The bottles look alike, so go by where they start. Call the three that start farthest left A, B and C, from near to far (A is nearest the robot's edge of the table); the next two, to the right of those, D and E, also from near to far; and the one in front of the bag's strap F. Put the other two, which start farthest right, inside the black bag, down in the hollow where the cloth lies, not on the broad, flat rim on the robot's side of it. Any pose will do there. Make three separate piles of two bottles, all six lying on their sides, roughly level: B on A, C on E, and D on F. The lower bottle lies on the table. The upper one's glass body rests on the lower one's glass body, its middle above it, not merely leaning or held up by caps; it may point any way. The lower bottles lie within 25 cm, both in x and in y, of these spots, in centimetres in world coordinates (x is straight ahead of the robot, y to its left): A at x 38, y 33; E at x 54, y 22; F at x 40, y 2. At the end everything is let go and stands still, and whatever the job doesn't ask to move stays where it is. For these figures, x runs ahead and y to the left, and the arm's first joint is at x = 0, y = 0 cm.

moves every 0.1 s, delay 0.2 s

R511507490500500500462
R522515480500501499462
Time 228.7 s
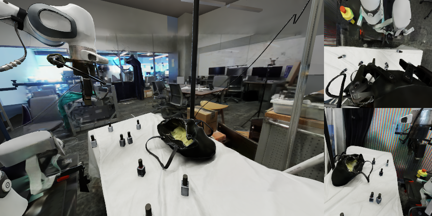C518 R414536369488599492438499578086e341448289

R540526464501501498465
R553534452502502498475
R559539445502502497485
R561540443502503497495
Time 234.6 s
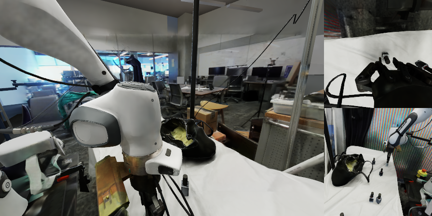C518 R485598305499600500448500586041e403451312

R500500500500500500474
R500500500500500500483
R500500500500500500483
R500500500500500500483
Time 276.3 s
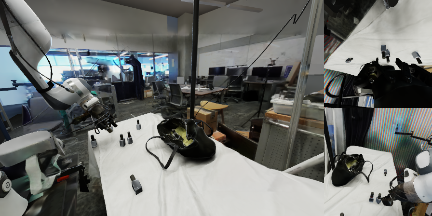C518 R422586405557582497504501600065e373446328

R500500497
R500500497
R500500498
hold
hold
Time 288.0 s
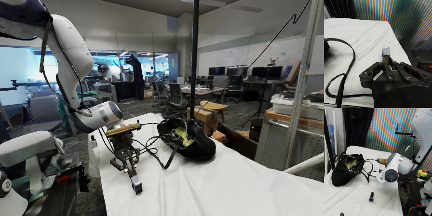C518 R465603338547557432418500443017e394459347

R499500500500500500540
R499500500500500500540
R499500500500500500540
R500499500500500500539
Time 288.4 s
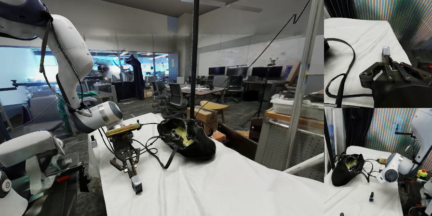C518 R465603339546557432418500443021e394459347

R500499499500500500530
R500499499500500500521
R500499499500500500512
hold
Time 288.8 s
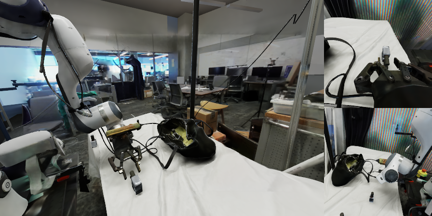C518 R465603339547557432418500443058e394459347

hold
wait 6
R498483502
R495467505
R477451516
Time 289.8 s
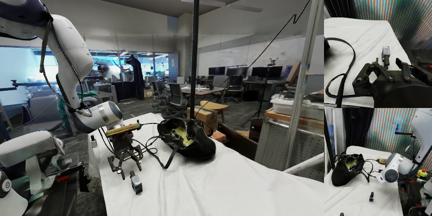C518 R465603339547557432418500443066e394459346

R459441526
R436449537499501502500
R422459542499502502500
R416472543498502502500
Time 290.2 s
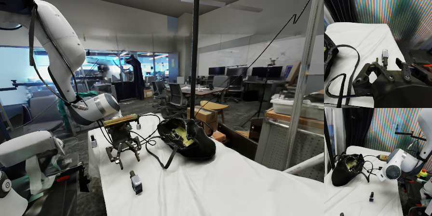C518 R461592344547557433417502444066e388454340

R416480542498502502500
R418485542498503502500
R420487543498504501500
R424490549498505501500
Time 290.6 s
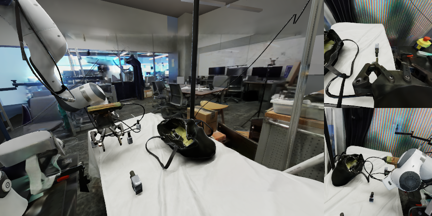C518 R438582358546558433417502444066e378449335

R426494554498505501500
R431502562497506501500
R434510567496506501500
R438518572496506501500
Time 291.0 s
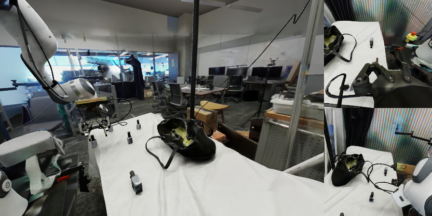C518 R416578372545559433416502446066e373450338

R440524575495506501500
R441527577495506501500
R441528577494507501500
R442528574495506501500
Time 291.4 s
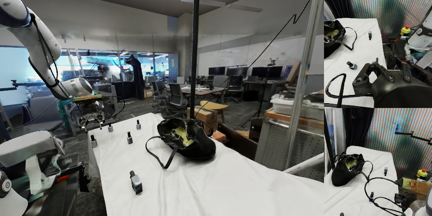C518 R400579391543560433414503448066e370456350

R444528571495506501500
R452525557495505501500
R459521545495505501500
R471517528495504501500
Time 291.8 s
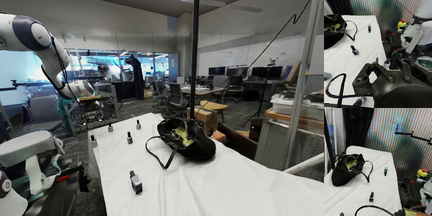C518 R386584412541560431413503451066e367469365

R479513515495504502500
R484510506496503502500
R485508501496503502500
R485507499496503502500
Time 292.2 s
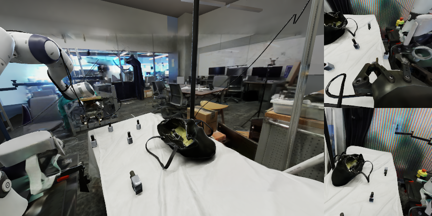C518 R381587421541558430412503452066e365478373

R485507498497503502500
R488508499497502502500
R491506500
R495504500
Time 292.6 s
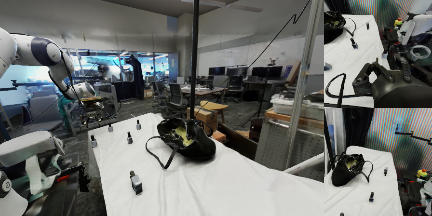C518 R379588421538558428411501454066e365480374

R498501500
hold
R501498500
R501498500
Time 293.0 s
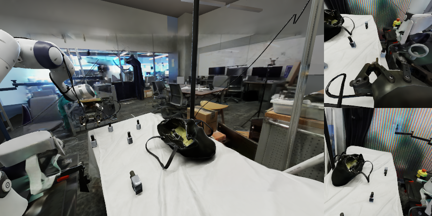C518 R377589421538557427411499454066e364482376

R501498499
R501499498
R501499498
R501499498
R501499498
R501499498
R501499498
R501499498
R501499498
R501499498
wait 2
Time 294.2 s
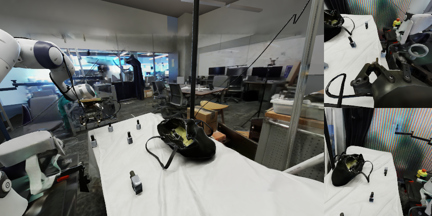C518 R377589421537557427411499454066e364482376

hold
hold
hold
hold
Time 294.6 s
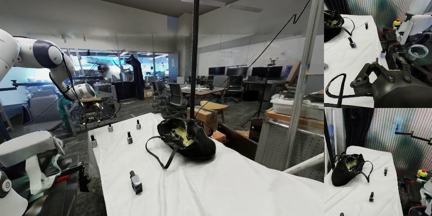C518 R378589421537556426411499454066e364482375

R505511492
R509521483
R514530473501501500500
R518534467
R520535465
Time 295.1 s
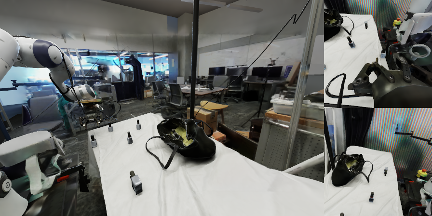C518 R378592419537557427411499454066e365481375

R521534465
R519529469
R517524474
R512514484501497498500
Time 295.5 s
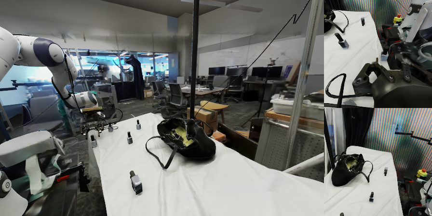C518 R383603408535557425410498457066e368480375

R509505494501497498500
R506500501501497499500
R505498504502497499500
R505498505502497499500
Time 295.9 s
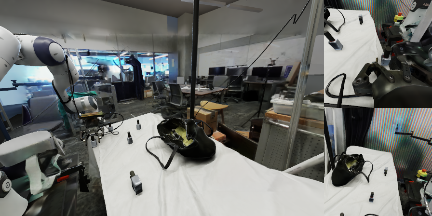C518 R385608402534556425410498457066e369480374

R505499504501497499500
R504499503
R503500502
R501501501
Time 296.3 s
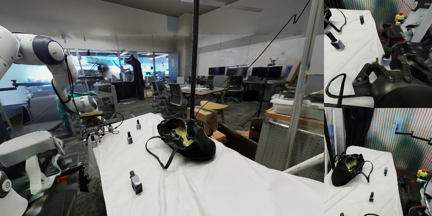C518 R386608402536557426410499456066e369479374

hold
hold
hold
R499501501500500500460
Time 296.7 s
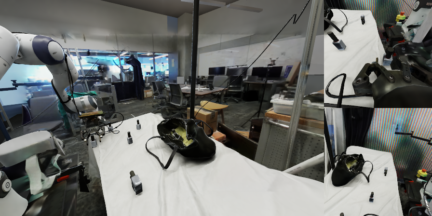C518 R387608403537557427411500455066e369479374

R499501501500500500460
R500501501500500500460
R500501501500500500460
R500501501500500500460
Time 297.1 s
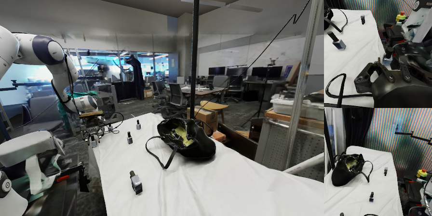C518 R387608403537557427411500455048e369479374

R500501500500500500467
R500500500500500500473
R500500500500500500473
R500500500500500500473
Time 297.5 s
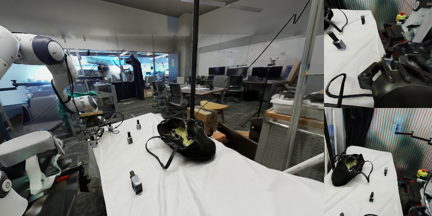C518 R387608403537557427411500455027e369479373

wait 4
R500489501501500501490
R500478501502499502490
R501470504510496510490
R502465507518492518490
R504466509524489526490
R507468508528488529490
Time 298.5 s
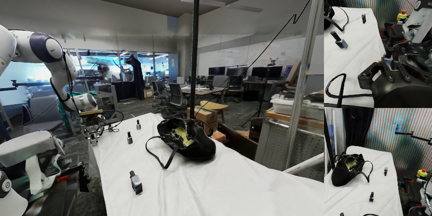C518 R386606405536562431412499453027e370475370

R508475507529488531490
R507483506530487532490
R505490507530487532490
R504495508530487531490
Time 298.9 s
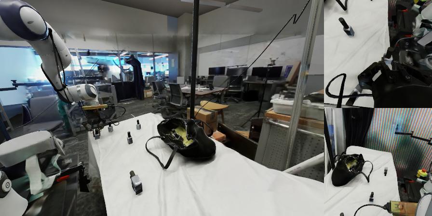C518 R388599413522587456421490440027e375460355

R504498510530486530490
R505500513530486529490
R505502514528487526490
R505502511522490519490
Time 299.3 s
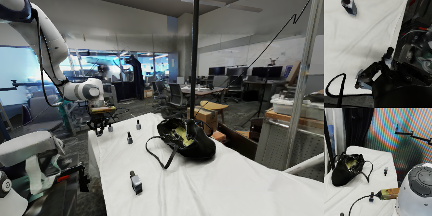C518 R389599418494599487434486426027e380453343

R505504514523490520490
R502510518524489522490
R501516521527488526490
R504525520523490522490
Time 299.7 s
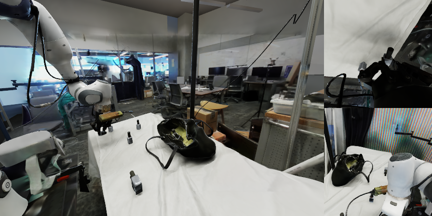C518 R391600420472596508445491417027e386453340

R505530520518493517490
R501528520511496512490
R496523520507498508490
R494513519505499505490
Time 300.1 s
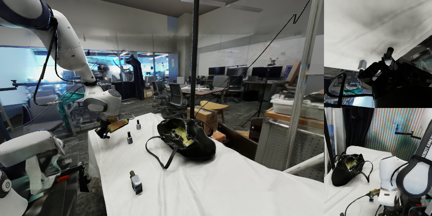C518 R393607421454586522455498411027e398458341

R496505517504500503490
R497505512503501502490
R498505509503501502490
R499505508503501502490
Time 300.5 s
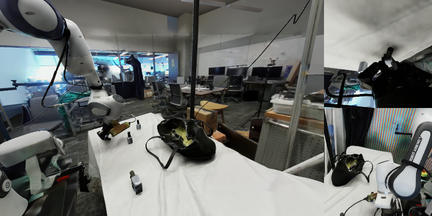C518 R392610424450583523456499410027e404462344

R499505508502501502490
R499505507502501502490
R499505506
R500505505
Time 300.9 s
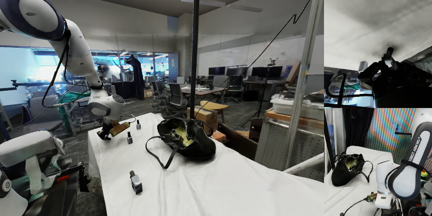C518 R392610425450583524456499410027e404463344

R500505505
R500505505
R500505505502500502538
R500505505502500502538
R500505505502501502538
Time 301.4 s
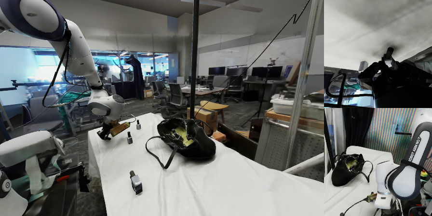C518 R392610425450583524456500410027e404463344

R501503505502501501529
R502500505501501501520
R501498504501501501511
R500497503
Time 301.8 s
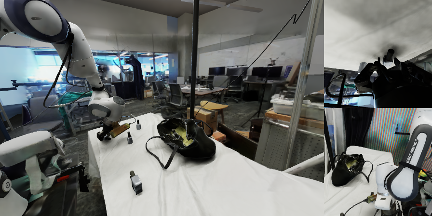C518 R391612425449582525456500410059e406464345

R499496501
R499497500
R499498499
R500498498
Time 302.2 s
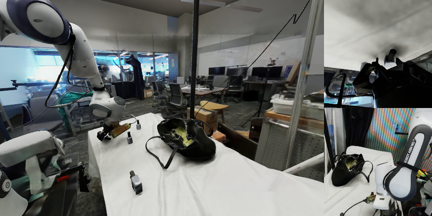C518 R392612426448582526455500411065e406465345

R500498498
R500498498
R500498498
R501488498
R502478497
R502465497498498494500
R502455497497497489500
R496453499493495478500
R490454500490493469500
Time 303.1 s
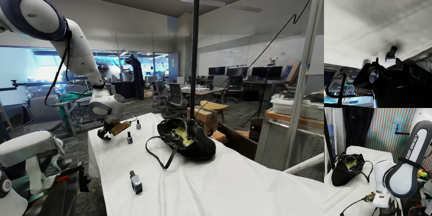C518 R393607428450582527456502410065e403462343

R484461504488492462500
R482468508490493459500
R483476511492494459500
R486483512493494461500
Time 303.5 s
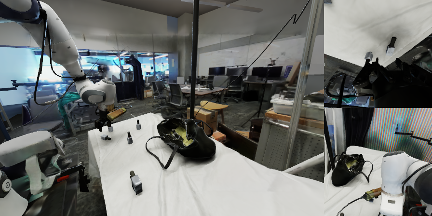C518 R391596430472595515465505406065e388453340

R489488515493494461500
R490491519492494460500
R489492525493494459500
R487494531493494459500
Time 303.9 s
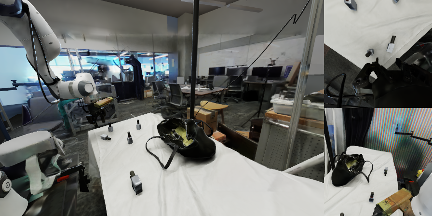C518 R385590433511599505478508403065e375451340

R485499535493493459500
R484504538493493459500
R483508541494493461500
R482511542494493463500
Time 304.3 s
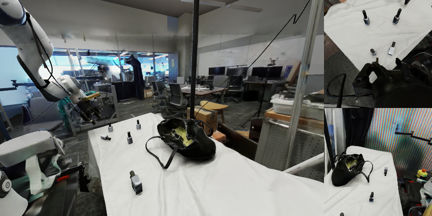C518 R380586437550586499490505401065e367454347

R484513541496495471500
R486513538498497478500
R493510530501499486500
R500506523502500491500
